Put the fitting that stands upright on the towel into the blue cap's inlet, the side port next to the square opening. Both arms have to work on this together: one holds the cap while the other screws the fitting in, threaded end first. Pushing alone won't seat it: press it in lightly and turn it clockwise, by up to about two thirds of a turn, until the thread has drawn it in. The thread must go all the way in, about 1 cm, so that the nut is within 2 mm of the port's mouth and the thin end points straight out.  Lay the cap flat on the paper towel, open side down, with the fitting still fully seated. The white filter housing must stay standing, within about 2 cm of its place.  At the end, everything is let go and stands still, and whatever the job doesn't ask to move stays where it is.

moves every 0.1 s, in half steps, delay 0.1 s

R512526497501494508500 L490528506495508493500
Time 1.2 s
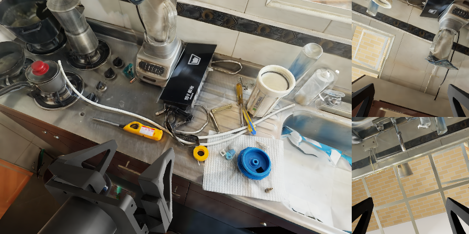C562 R607569228533538586417468546089e602613129 L489567276537538585409533525089e423613204

R523552497502486516500 L479554513489514485500
R532568493503484523500 L469568519486514482500
R529566492503486523491e467554503 L470566517486514482491e524554475
R529564492503486523491e471550508 L470566517486514482491e527550481
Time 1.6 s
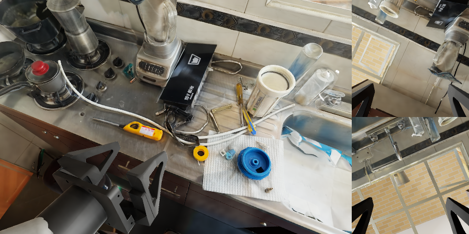C562 R611581227518542589418457537085e598619128 L486580278551541576416544532085e425619200

R526546494505488517500 L473550513491510484500
R524544496507488517496 L476548514493512483496
R526554500506486519496 L479558517491514484495
R527558498504486520500 L475560519489512483500
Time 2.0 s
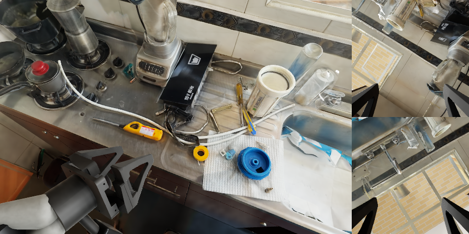C562 R616593227503541591421445528076e594627130 L481592282562541567425555537075e429627198

R523552510503488514494 L489556522490510487495
R519554525502490510494 L499558530492510490495
R512546530501492508500 L505550528495508493500
R509538537500494506496e508510519 L515542533496504495495
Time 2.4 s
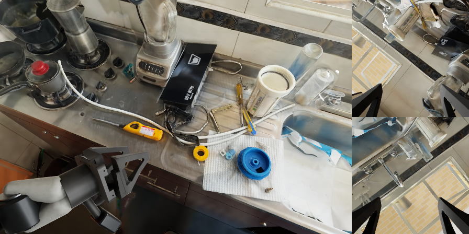C562 R620605230493541591425438522070e593632134 L481604287570541559431562538070e433632200

R505538550e512506519 L528542536497502499495e507510517
R503536549498498501500 L529538534e502504514
R494530550497496499494 L533534532498502501495
R497532557497498499494 L537540539496502502495
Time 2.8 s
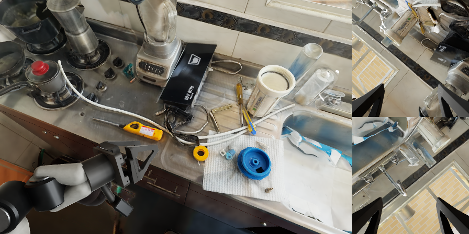C562 R622614239491543590426437522063e594634138 L486613294570543557432563537063e435634204

R497538562497498499500 L541538542499500503500
R497518540 L527520528
R497518540499498498495 L527522528500500500495
R500526552499498498495 L531532539498500501495
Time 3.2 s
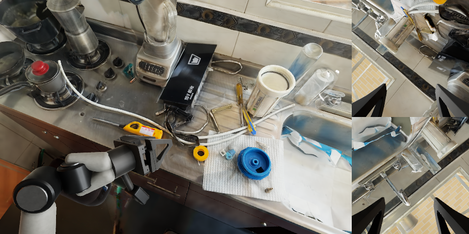C562 R622621248490545589425438524058e596636143 L493620301569545556430561537058e437636209

R497538562497498499500 L541540542
R501516540 L521520530500500500500
R501518540499500498495 L525522529500500500495
R504528552497500499495 L531532539499500503495
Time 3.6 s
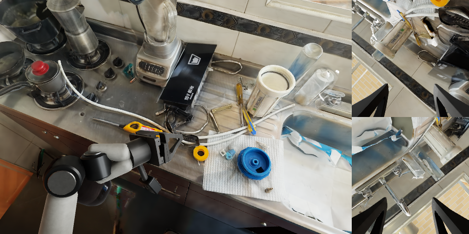C562 R621628257490547587425439524053e598637148 L499627307569548555429560537053e439636214

R499534555497498499500 L537536537
R499526550494496496496 L537530537498500505500
R492528549489496494495 L546534533494502511500
R494518537491496493500 L536524524496502510500
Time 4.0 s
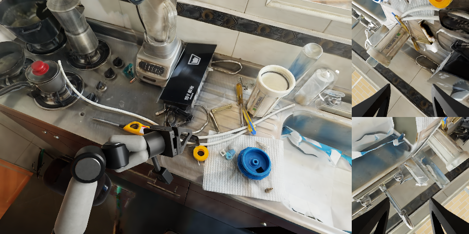C562 R619637267487552584424440525045e602635153 L509637312569553550428559536049e440635220

R492510523485496491500 L531514518495504515494
R485512515478492489500 L542518509491506521494
R465508510469486489500 L555514497488510529495
R464504502466486486500 L556506494487512531500
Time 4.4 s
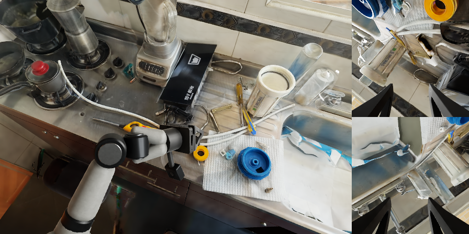C562 R615641270486565575419449530045e608629157 L518642313562566542422551536043e440629230

R465500499465486484495 L556504494488512533500
R467500498466486486495 L556502494488512533500
R471500499468488485500 L552500496489510531500
R477496501472490483500 L549496499490510528500
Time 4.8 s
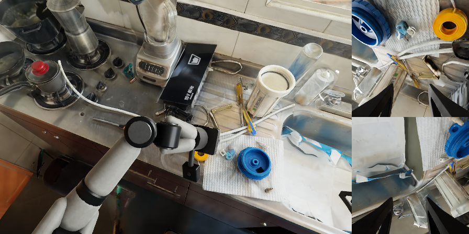C562 R606643269485583555412464531040e618616163 L529646310547583528415535540042e444617244

R474496500470488484500 L556496499488510529494
R472496501468488485500 L563498491486512529494
R471490503468488485495 L567496490487514531500
R472488505470488484495 L568496492488514529500
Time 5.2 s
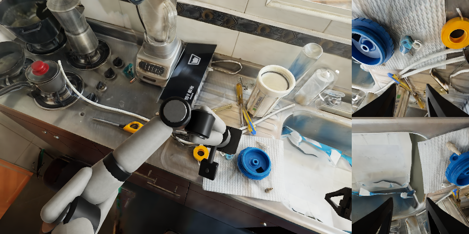C562 R599646268490595531407480531038e622603172 L538649308528595515411519542036e455606256

R481484508485492489500 L550490495493510516500
R483486507488492492500 L543490493495510513500
R481496501482492492500 L537500491492510518500
R477498501482490492500 L540506488492508518500e565446521
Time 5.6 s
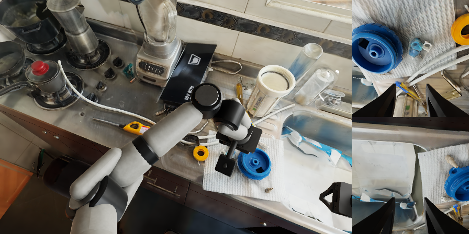C562 R595646267494599516404490527035e622596181 L545650307514599508412509547036e468598262

R481490506489492494500e495448536 L543496489494508511495e559442517
R487492505489494494500e495442530 L534488499497506508495
R493490505491496493500 L526492500497504508500
R497488508495498493500 L526500489495506509500
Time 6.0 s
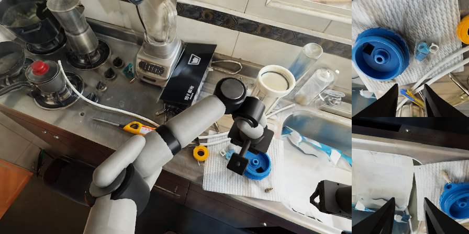C562 R592646267497600507403496523035e621589188 L551649306507600504413504550031e478590265

R490494502494496496500 L524502490495506509500e544466502
R490502497490496497500e491462521 L520502492496506506500e543462500
R491498499492498497500e489452522 L526492494497506503500
R497486508498498494500 L520494496500504504500
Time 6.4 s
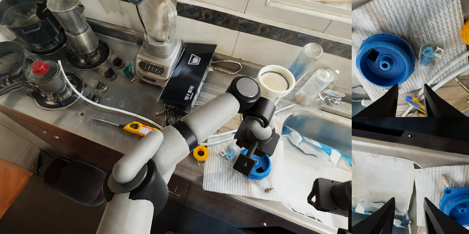C562 R589648266498600500402498521035e619585191 L554650305501600500415501552031e486586265

R500486511 L515498494
R502496504 L507500495e510490498
hold
L504500498
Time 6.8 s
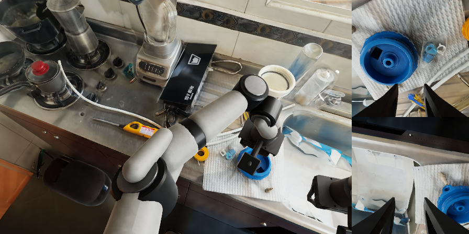C562 R589645268500600501402500521035e619582193 L555651304499600500415499553031e489584265

L506498498
L504500498
hold
hold
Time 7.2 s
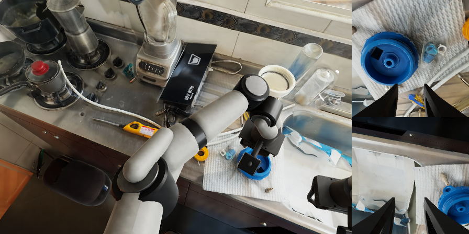C562 R589645268500600501402500521035e619582193 L555650304500600500415499553031e489584265

hold
hold
hold
L497528503
L493548505
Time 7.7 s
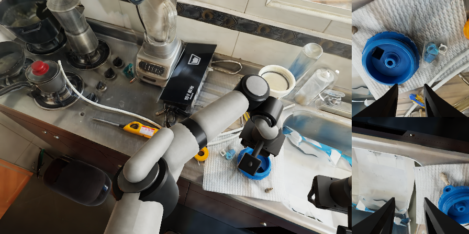C562 R589645268500600501402500521035e619582193 L556651306500600502415499553031e489585265

L493548499496502500500
L492544497
L500534500
L502530499
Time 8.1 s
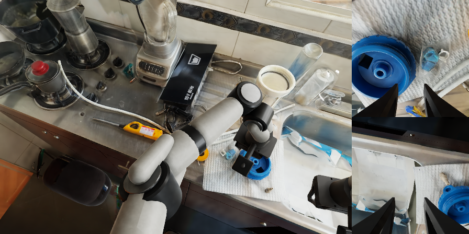C562 R589645268500600501402500521035e619582193 L554660306499600500416499554031e490590265

L503518497
L498518496
L499516498
L499518498
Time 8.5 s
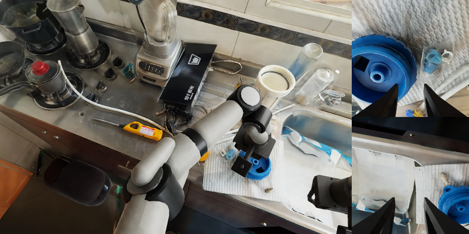C562 R589645268500600501402500521035e619582193 L554663306500600501416499554031e491593264

L501518497
L501518497
L501516497
L498512496e500496500
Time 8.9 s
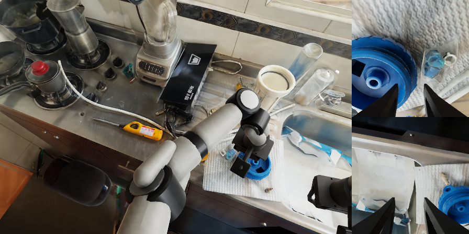C562 R589645268500600501402500521035e619582193 L554666306500600501416499554031e492595264

L499506498e498492501
L496502502
L499496507
L500498504
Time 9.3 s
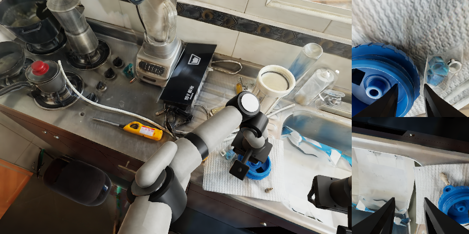C562 R589645268500600501402500521035e619582193 L554668305500600499416500555031e492595264

hold
hold
hold
L498500501502500499470
L498500501502500499470
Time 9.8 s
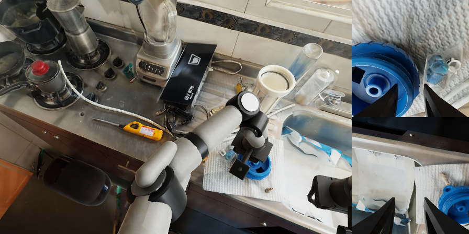C562 R589645268500600501402500521035e619582193 L555667305500600499416500554017e492595264

L499500498500500500484
L499500498498500501493
L501500497500500500493
L499502498500500500493
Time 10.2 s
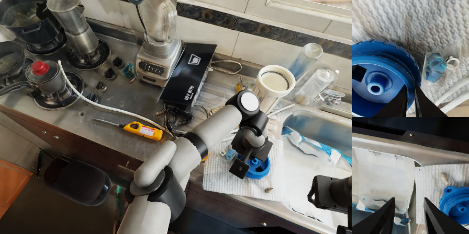C562 R589645268500600501402500521035e619582193 L554667306500600500416500554009e492594264

L499474503
L497448508
L491438515502498495493
Re497480503 L487444516505496491493
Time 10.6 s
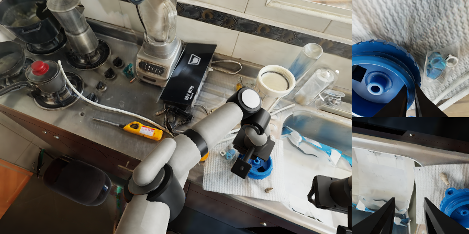C562 R589645268500600501402500521035e619581193 L555660306502600499416503554009e488591265

Re495476504 L474460511504492483493
R502496504 L469466504505490474493
R502496504 L460472503504486468493
L453482502503482466493
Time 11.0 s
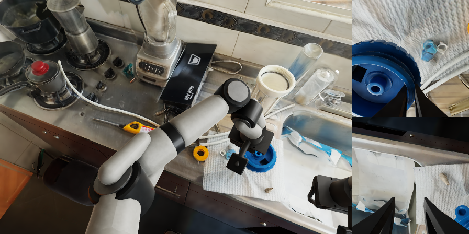C562 R589645268500600500402500521035e618579193 L551651307519598504414514550009e473589264

L455484501503484466493
L457486500505486470493
L457484500504484468493
Re497486503 L459482500503484466493
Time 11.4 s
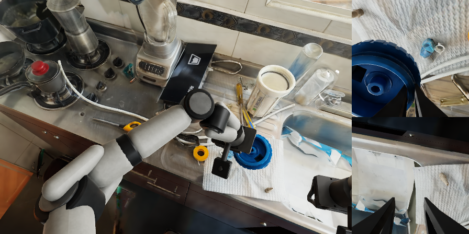C562 R589645268500600501402500521035e618579194 L544647306542590509416535541009e454592258

R476508516e489494522 L455482501503484466493e416516454
R453512534 L456484498505484465493e422512452
R455508527 L470498495502490480493
R455512523 L469500493501492482493
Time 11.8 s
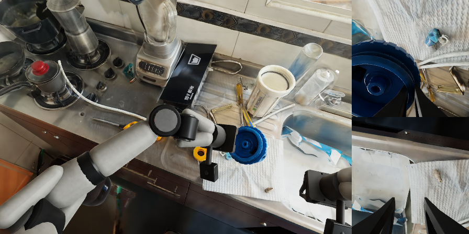C562 R582647272499600501402499520035e616579198 L537644306559579517421551534009e439594250

R461514527 L475484497503490475493
R463514521 L475484502505490481493
R467518514 L474492500503492481493
R479524513 L479486496504492477493
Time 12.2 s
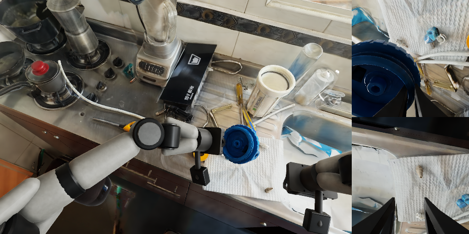C562 R576648277500600502402499520035e613582203 L534640306570568522429563531009e432590245

R481528512e485504521 L475490497503492481493
R481526506e487504516 L478492500503492486493
R486522503 L487490499502494488493
R490512508 L490490497502496488493
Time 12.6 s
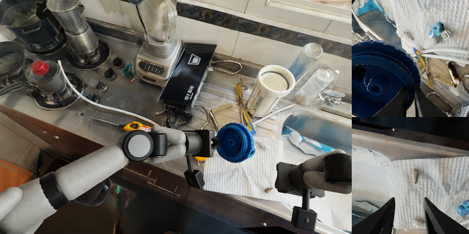C562 R573653278501600501402501520035e611583206 L529639305575560527434570528008e428587241

R491516506 L491488499502496488493
R490518502 L491488499502496488493
R492518501 L491488499502496488493
R492516501 L491490499501498491493
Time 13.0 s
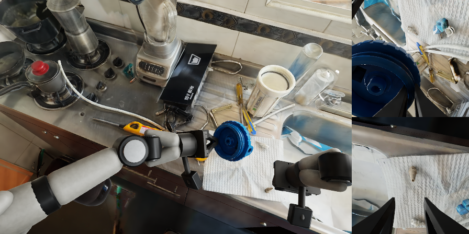C562 R573655279501600501402501521035e610585207 L527637305579553531439574528008e427583240

R494512500 L496494500
R496508500 L500496500
R496504500 L502496499
R496504502 L502494499
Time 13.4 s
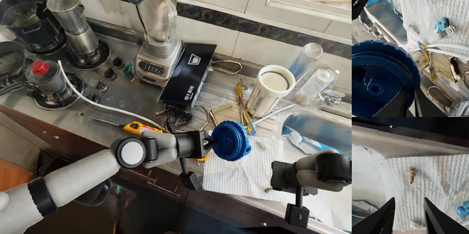C562 R572656279501600501402501521035e610586207 L527637305579552531440575528008e426582239

R496504500 L503494501
L502496499
hold
hold
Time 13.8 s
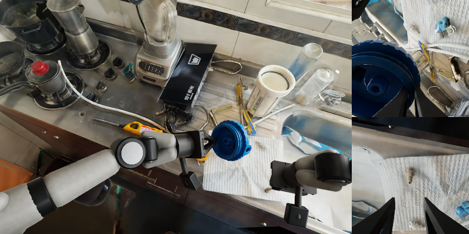C562 R572656279501600501402500521035e610586207 L527637305580552531440575528008e426582239

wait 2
R498520496
R497538493
R496532491
R495528493
